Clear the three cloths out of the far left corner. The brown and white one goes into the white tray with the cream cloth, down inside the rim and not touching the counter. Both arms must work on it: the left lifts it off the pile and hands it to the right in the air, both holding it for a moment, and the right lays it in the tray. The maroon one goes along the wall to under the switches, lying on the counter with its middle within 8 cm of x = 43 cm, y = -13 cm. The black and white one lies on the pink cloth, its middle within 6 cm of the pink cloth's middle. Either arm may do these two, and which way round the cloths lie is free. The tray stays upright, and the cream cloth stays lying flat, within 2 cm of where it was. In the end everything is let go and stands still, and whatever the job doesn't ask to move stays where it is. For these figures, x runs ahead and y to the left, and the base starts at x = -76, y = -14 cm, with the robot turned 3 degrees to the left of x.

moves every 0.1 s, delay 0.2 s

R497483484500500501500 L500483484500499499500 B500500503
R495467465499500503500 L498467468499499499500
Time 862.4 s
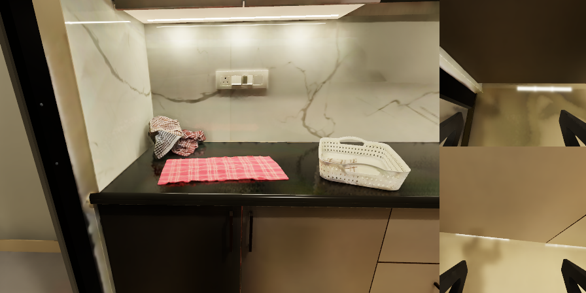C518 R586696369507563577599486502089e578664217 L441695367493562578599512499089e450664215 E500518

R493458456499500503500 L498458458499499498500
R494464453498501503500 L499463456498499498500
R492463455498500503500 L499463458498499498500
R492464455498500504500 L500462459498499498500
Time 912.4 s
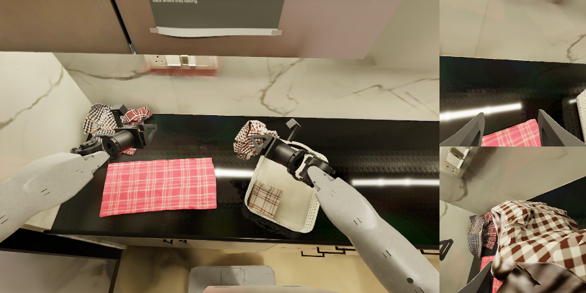C560 R531653342440537570564576514038e619639211 L441653354544549575588462473050e369588224 E500560

R522504496498502492490 L472500509495496505500
R525505495498502491490 L467503510493495505500
R530506493497503489490e511492491 L463502512492495506500
R524505496498502492490e507494492 L472499510495496504500
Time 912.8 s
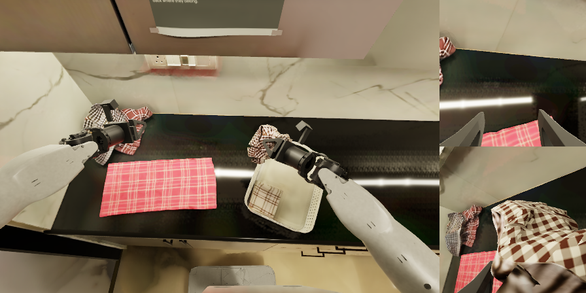C560 R541656341448547571573567509038e625636209 L430655358537558573592465482050e368586225 E500560

R522505496499502493490 L474499510495496504500e502502502
R523507493498502491490 L468502510493495505500e503503504
R531508493497503489490 L464505510492494505500
R523505496498502492490 L476509504493496504500
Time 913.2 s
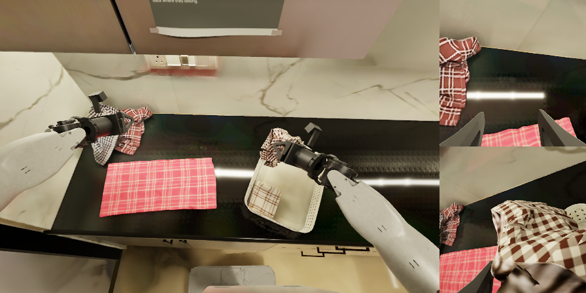C560 R551660339456555571581558505038e629634206 L417653363528566570595469490050e368585227 E500560

R523504497498502492490 L477504506494496504500
R526505496498503491490 L471505508493496504500
R531506495498503489490 L466501513492495505500
R523505496498502492490 L473499510495496504500
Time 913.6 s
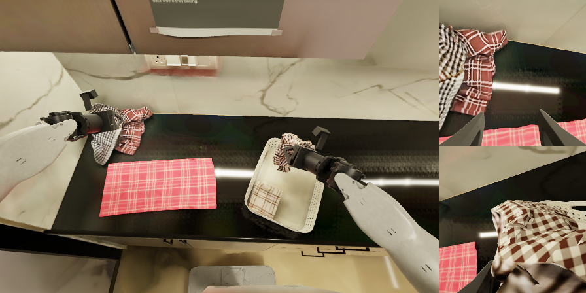C560 R561663337466563570588547500038e633631205 L406658365520575564597475499050e369586230 E500560

R518507498498502494490e502496496 L476500510495496504500
R519511499498502493490e500498496 L471505510493495505500
R522516497498502492490 L467508512492494505500
R515511497498502494490 L478503508495496503500
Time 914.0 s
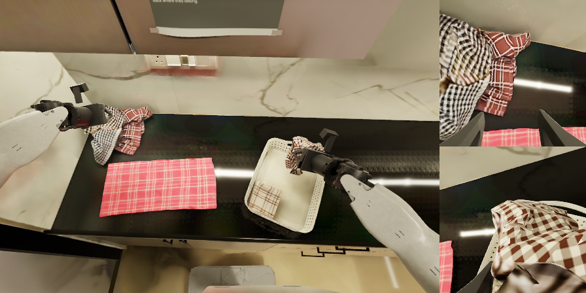C560 R570666336476568569593536497038e637628203 L395658369512581558598481507050e371587234 E500560

R511515500 L480506509495496503517
R509521503 L476513510493496505517
R509527503 L470518513491494506510
R508515503 L485510509495497503500
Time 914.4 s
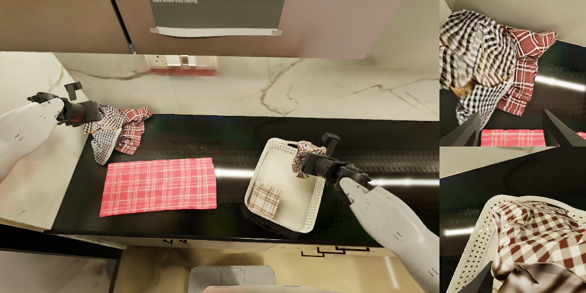C560 R575673335481571568595530495038e637628202 L384662372504586551598487515061e374590240 E500560

R505512504 L487510510496497503520
R503516505 L480517510493496504520e514498526
R504520505 L471521511491494506511e518498533
R505515503 L481510512495496504500
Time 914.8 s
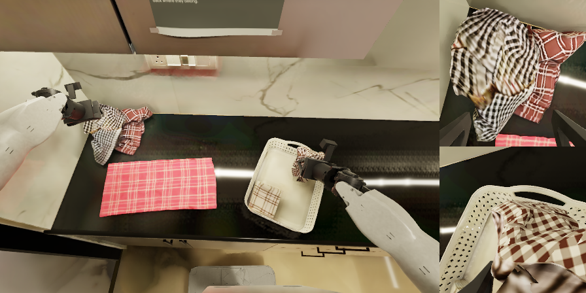C560 R578682335482572567595530494038e636629202 L376669376496590543598494521080e379593248 E500560

R504512504e492504499 L494497512
R504515505e491505499 L502495504
R502516503 L497498499
R503511501 L497498498e496488503
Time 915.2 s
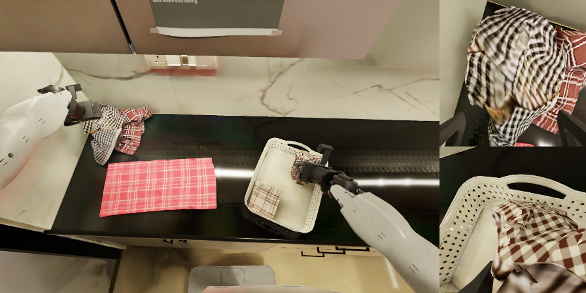C560 R578690336481571568595530495038e634630202 L371674380490592537597500525085e384593256 E500560

R503508501 L496499498e495487503
R504509501 L493495499
R504510501 L495491504
R504510500 L499498500
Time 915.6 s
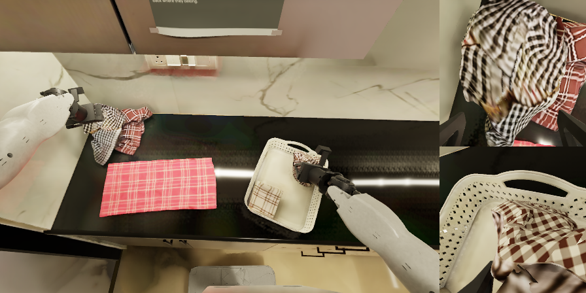C560 R579694337481570568595531495038e632631203 L372676378491593536597500525085e383592256 E500560

R503510499 L501503497
R504511498 L501502498e497489503
R504512497 L501501498e497488504
R504511497 L498495501
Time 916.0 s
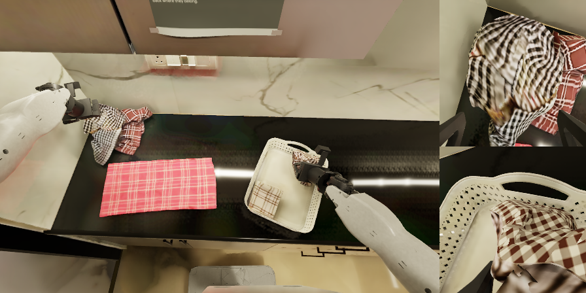C560 R579695338481569569595531495038e632632204 L371674380491592537597500525085e383590257 E500560

R504509496 L497490506
R504508495 L499498500
R504507495 L501503497
R503507495 L501504497
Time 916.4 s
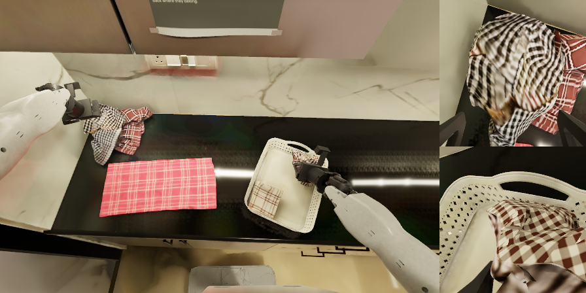C560 R579696339481569570595531495038e631632204 L370672380490592538597500525085e382588257 E500560

R503507495 L501501498
R503505496
R502504496
R501504496
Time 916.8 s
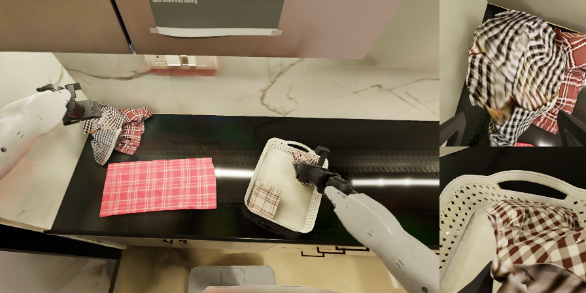C560 R579697339481569570595531495038e631632204 L371674380490592537597500525085e382588257 E500560

R501503496
R501502497
R500502497
R500502497
R500501498
R500501498
R500501498
R491495500
R482490502
R475491504
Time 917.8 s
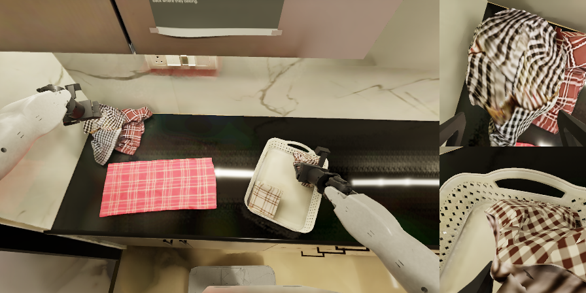C560 R580698338483570570595530494037e631633204 L371674379490593537597500525085e382588257 E500560

R471492506501498502490
R475500507501498502490
R479507507
R488505506501500502536
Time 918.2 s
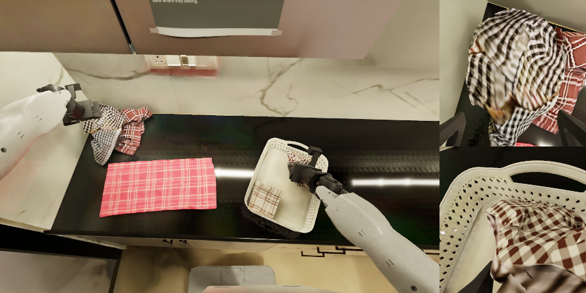C560 R573698338483571569596529493037e627635205 L371674379490593537597500525085e382588257 E500560

R494501503501500502536
R499500500500500500530
R502496502500500500510
R501491505
